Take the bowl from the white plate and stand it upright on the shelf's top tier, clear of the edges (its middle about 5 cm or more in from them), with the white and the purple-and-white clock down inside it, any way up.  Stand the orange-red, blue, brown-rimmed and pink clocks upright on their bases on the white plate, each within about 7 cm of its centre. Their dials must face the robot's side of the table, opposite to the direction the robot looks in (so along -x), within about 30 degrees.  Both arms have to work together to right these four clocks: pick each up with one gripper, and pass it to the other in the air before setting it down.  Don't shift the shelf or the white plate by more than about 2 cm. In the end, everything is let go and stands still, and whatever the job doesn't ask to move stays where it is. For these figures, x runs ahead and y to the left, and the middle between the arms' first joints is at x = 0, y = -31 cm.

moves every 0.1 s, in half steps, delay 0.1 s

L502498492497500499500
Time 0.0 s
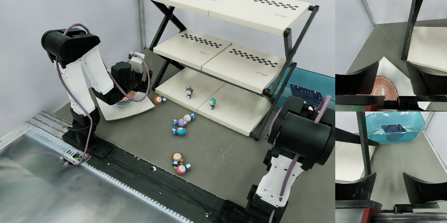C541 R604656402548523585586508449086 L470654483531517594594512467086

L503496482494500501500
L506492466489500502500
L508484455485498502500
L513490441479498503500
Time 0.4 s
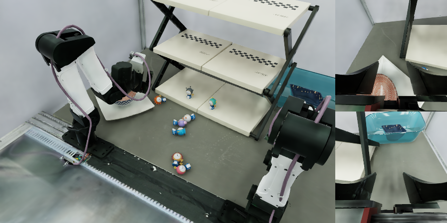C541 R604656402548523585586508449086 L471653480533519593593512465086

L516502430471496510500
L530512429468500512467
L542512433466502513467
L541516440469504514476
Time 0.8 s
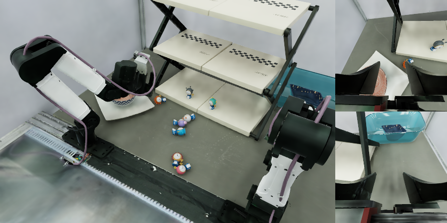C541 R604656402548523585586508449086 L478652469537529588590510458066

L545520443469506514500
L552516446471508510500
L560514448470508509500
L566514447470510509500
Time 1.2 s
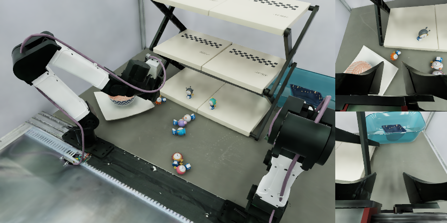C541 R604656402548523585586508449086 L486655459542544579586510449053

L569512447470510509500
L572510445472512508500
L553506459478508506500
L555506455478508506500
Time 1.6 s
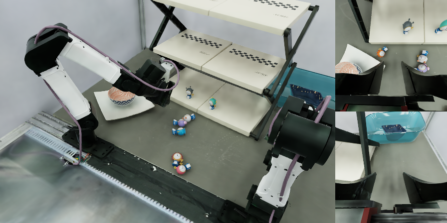C541 R604656402548523585586508449086 L497658451544557570581508442053

L557506454476508507500
L569504452476510507500
L552500462481508504500
L542500468483506503500
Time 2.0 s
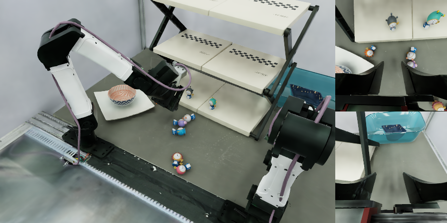C541 R604656402548523585586508449086 L505660445545565561577506437053

L534498471484504505500
L541496471486504504500
L540494474488504503500
L530494480489502502500
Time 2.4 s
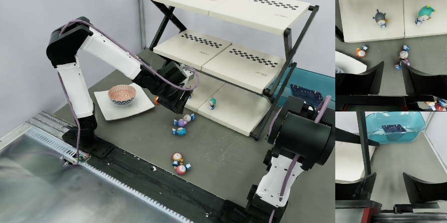C541 R604656402548523585586508449086 L510661441544571555575504434053

L525494483491502501500
L524492486491502501500
L526492485491502501500
L527490484494502501500
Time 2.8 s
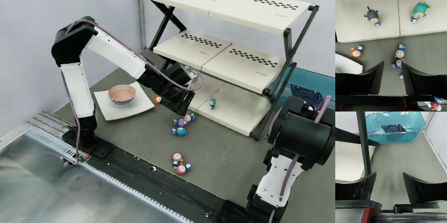C541 R604656402548523585586508449086 L512662439544574552574503433053

L527490484494502501500
L522490487
L516490492
L512490497
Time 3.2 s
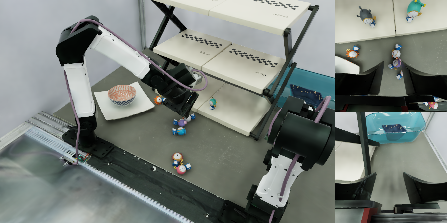C541 R604656402548523585586508449086 L514663437543575550573503432053

L512488497
L513488499
L513488499
L513488499
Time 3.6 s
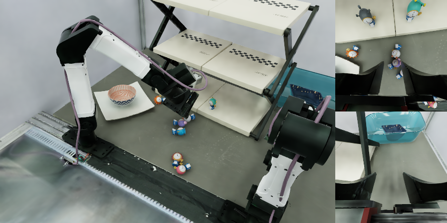C541 R604656402548523585586508449086 L515663437543576549573503432053

L508492498
hold
hold
hold
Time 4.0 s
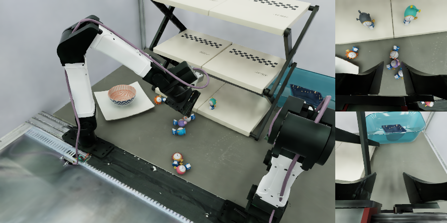C541 R604656402548523585586508449086 L516661436544576549573502432053

hold
hold
L509516507
L515530510500502500500
L516530511
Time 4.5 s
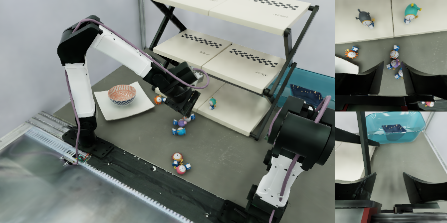C541 R604656402548523585586508449086 L516663436543576549573503432053

L521526511500504496500
L523518514500504493500
L522518517501504495500
L515516517
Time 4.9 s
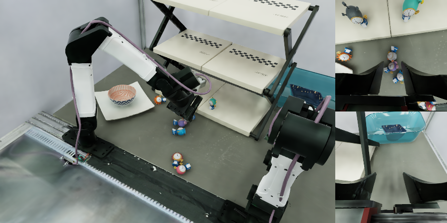C541 R604656402548523585586508449086 L518667436543577547572501431053

L510512517
L513508518504504495500
L514508520504504495500
L511510519504504495500
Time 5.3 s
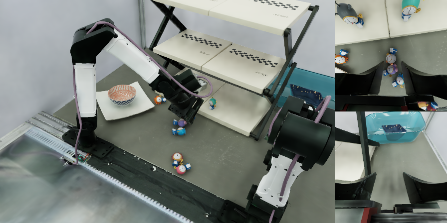C541 R604656402548523585586508449086 L520670436543578546572501430053

L509510518
L508510516
L505508516
L500508516
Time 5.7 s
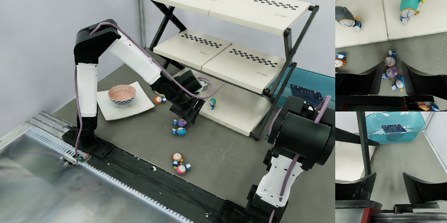C541 R604656402548523585586508449086 L521671437545577546571500430053

L498504515
L497502514
L497502514
L496502512
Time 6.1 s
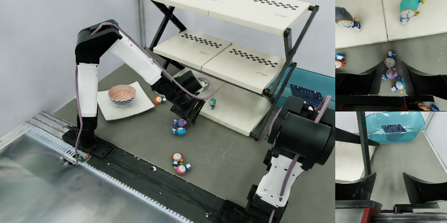C541 R604656402548523585586508449086 L522672437545577546571500430053

L496504512503500501460
L494506506501500502460
L492506502499500503470
L492508498499500503485
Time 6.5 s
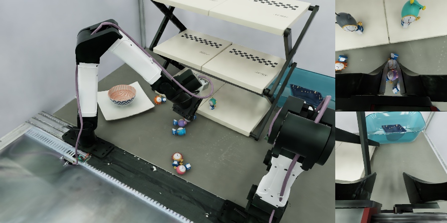C541 R604656402548523585586508449086 L522671439546576547571500430028

L493506497499500503485
L495506499499500503485
L495506499
L495506499
L495506499
L495504499
L495506499
L495504499
L495504499
L495504499
L483488491
L471470487499498503490
L440446494499488503490
L414424500499480503490
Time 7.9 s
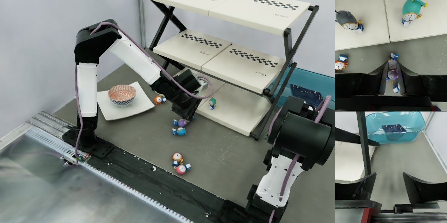C541 R604656402548523585586508449086 L520671439545577546571501429028

L410414514501470497490
L411416530503464493490
L410434540505460497490
L405450543503458501490
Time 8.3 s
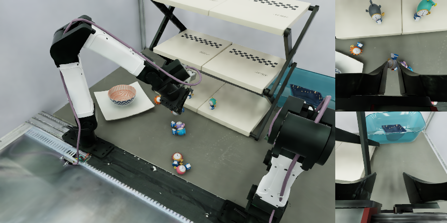C541 R604656402548523585586508449086 L508661440541577549577500436028

L406452542503458501490
L406452542503458498490
L405454543505458497490
L404460541506458499490
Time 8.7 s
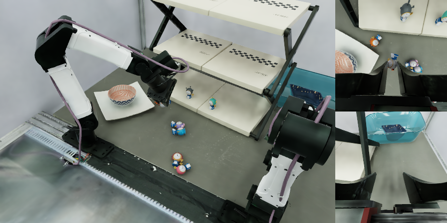C541 R604656402548523585586508449086 L495656445531577555587501450028

L404464541506458499490
L402470542506458499490
L402474542506458499490
L402476542506458499490
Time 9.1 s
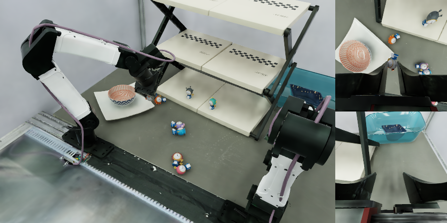C541 R604656402548523585586508449086 L481653451520577560594501467028

L405478540506460499490
L412482536506462499490
L421484531506466499490
L450484521506478499490
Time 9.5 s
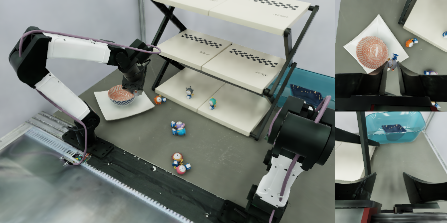C541 R604656402548523585586508449086 L467652457508577564599501486028

L459484517506482499490
L465484516506484499490
L464486517506484499490
L465484516507486500490
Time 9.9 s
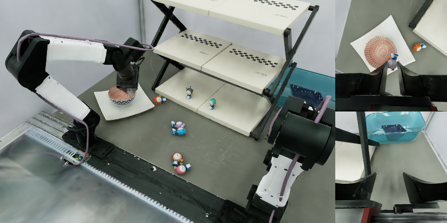C541 R604656402548523585586508449086 L461652459502576564600501496028

L475484513507490500490
L478484511506492499490
L479484512506492499490
L479484512506492499490
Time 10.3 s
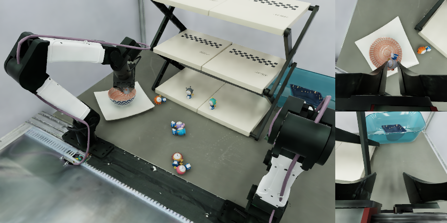C541 R604656402548523585586508449086 L457653461498576565600501501028

L482482513506492499490
L487482510506496499490
L492482507506498499490
L497482507506498499490
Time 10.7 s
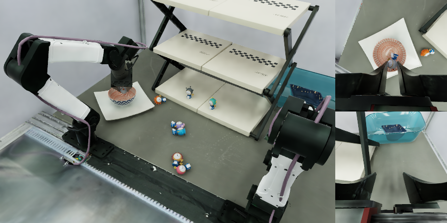C541 R604656402548523585586508449086 L454653462495576564600502505028

L500482504505500497490
L500482504505498497490
L500482504505500497490
L500484504505500497490
L500486504
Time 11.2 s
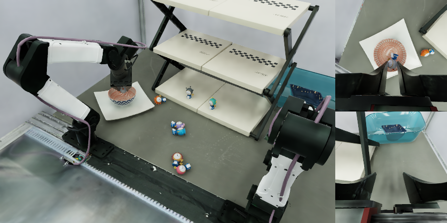C541 R604656402548523585586508449086 L454652462496576565600502505028

L500490504
L501494502
L501494502
L502494503
L502494503
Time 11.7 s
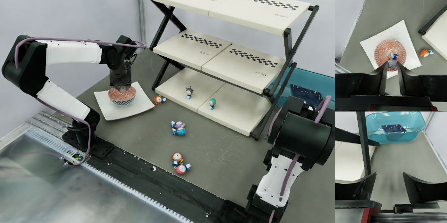C541 R604656402548523585586508449086 L454651462496575566600501505028

L502494503
L502494503
L502494503
L502494503
L501496502
L501500502
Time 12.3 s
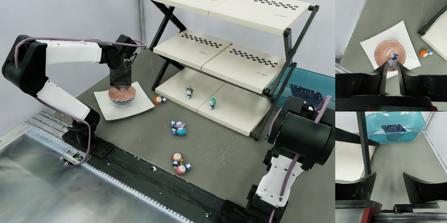C541 R604656402548523585586508449086 L454651462496575566600501504028

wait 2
L499524503
L500542507
L500546507
L499560503
L501558502
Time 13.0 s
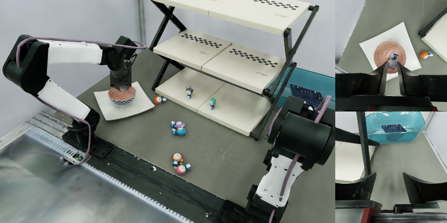C541 R604656402548523585586508449086 L454653463496574567600501505028

L502556503
L501544502
L501540502
L503536501
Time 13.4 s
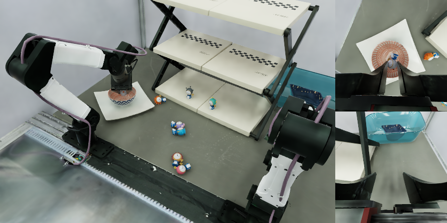C541 R604656402548523585586508449086 L453658464496574567600501505028

L502542499
L500544496
L499544494
L500542493
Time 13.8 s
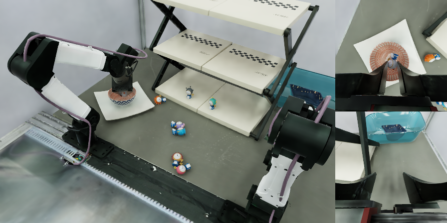C541 R604656402548523585586508449086 L454660465496574567600501505028

L500536493
L500530493
L499526491
L498526489
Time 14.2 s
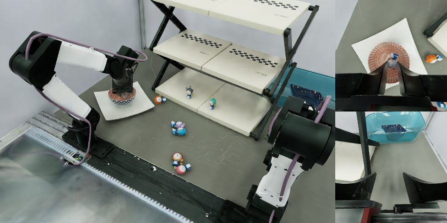C541 R604656402548523585586508449086 L454662466496574568600500505028

L497526488496500500514
L497526488496500500510
L498524489496500500509
L500514493
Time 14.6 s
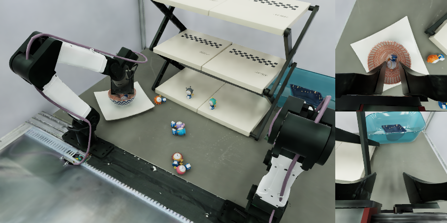C541 R604656402548523585586508449086 L453664465496574567600501505038

L502506496
hold
hold
hold
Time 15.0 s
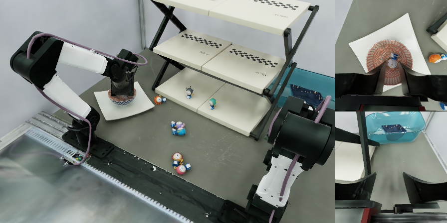C541 R604656402548523585586508449086 L453665465496574567600501505038

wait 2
L501476497
L501452497
L508416493497510502500
L519384493495518503500
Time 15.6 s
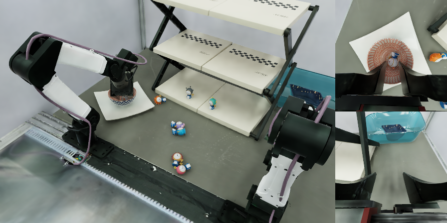C541 R604656402548523585586508449086 L453664464496575566600501505038

L531404486493532504500
L535446470487546510500
L533492457481554516500
L536504455481558516500
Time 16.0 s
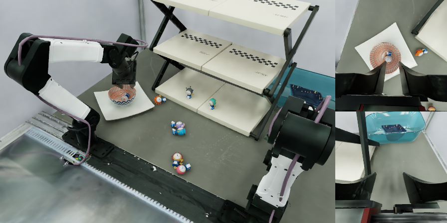C541 R604656402548523585586508449086 L458652463505576565600499493038

L544498464486560511500
L549496469489562509500
L551494472492564507500
L552492474493564504500
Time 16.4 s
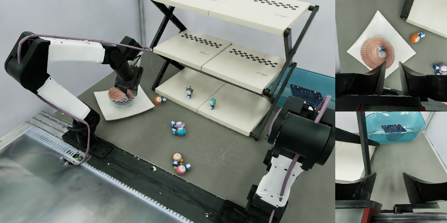C541 R604656402548523585586508449086 L464655457517582554595502467038

L555492474495564503500
L556492476497564502500
L560490476499566498500
L561488477501566495500
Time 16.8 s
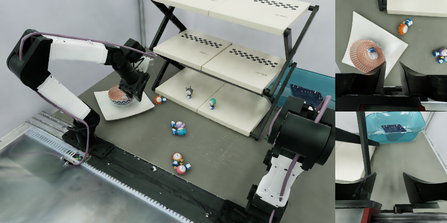C541 R604656402548523585586508449086 L469657451528586543582502443038

L565486480503566493500
L565488480505566492500
L567490479504566491500
L567488479504566488500
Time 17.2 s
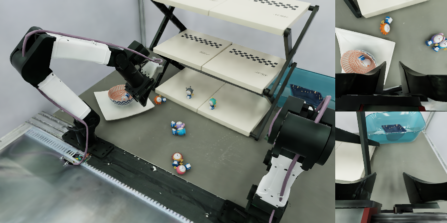C541 R604656402548523585586508449086 L476659447539587531563499422038

L567488479506566487500
L568486478507566484500
L570486477508566481500
L570486477508566481500
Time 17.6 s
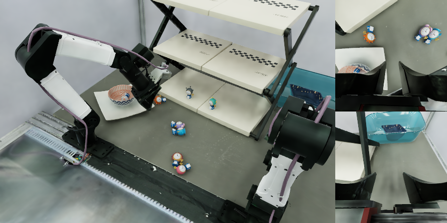C541 R604656402548523585586508449086 L483661442548586517540496408038

L569488475508566479500
L571488474508566479500
L571486474508566474500
L570486472508566474500
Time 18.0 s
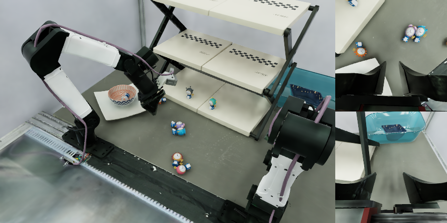C541 R604656402548523585586508449086 L490662438556583503513495401038

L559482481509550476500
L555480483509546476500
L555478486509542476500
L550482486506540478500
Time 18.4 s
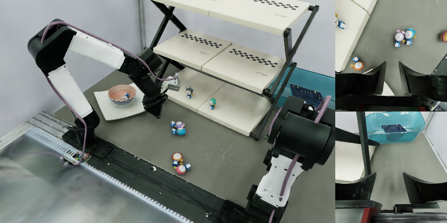C541 R604656402548523585586508449086 L495663435560579491491496400038

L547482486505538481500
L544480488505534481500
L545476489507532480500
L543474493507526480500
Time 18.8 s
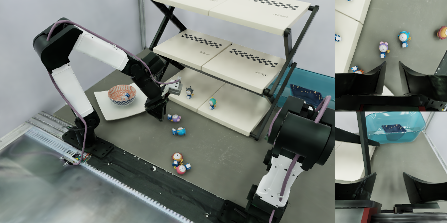C541 R604656402548523585586508449086 L498665432562577483478496403038

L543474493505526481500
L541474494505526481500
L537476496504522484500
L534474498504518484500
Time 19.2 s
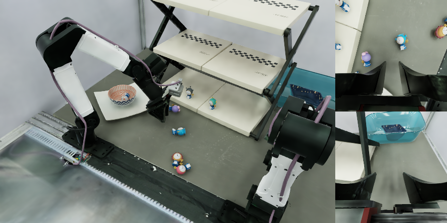C541 R604656402548523585586508449086 L500665431563575479470498405038

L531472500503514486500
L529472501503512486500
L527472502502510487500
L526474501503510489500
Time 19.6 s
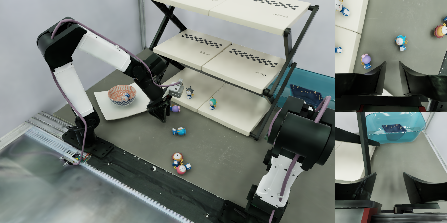C541 R604656402548523585586508449086 L501665430564574477467499405038

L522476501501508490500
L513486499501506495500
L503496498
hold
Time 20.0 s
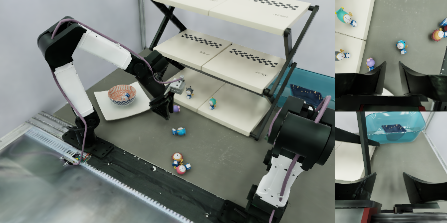C541 R604656402548523585586508449086 L505662431566571476464502407038

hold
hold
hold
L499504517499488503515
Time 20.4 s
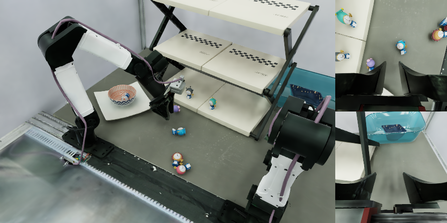C541 R604656402548523585586508449086 L505662431566571475463502407038

L499506533499478505515
L500508558498462508511
L501506579500452507500
L499504575501454506500
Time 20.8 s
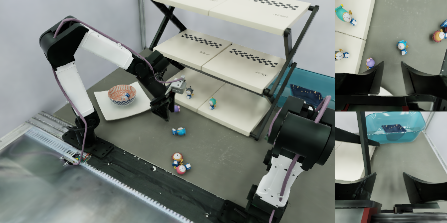C541 R604656402548523585586508449086 L505663432566571477468500405053

L498504574501454506500
L498504567501458506500
L498504567503458505500
L497504565503460505500
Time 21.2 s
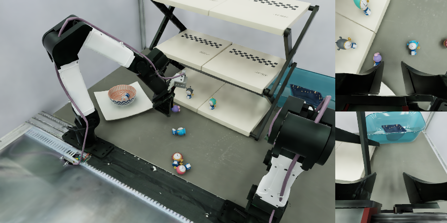C541 R604656402548523585586508449086 L505663440567573487483498401053

L495504559505464504500
L497502553504468502500
L496500551504470502500
L495500543504474502500
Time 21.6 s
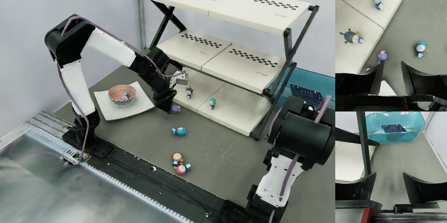C541 R604656402548523585586508449086 L505664445567574495494498400053

L495498543504474502500
L495500543504474502500
L496500544504474502500
L496500540504478500500
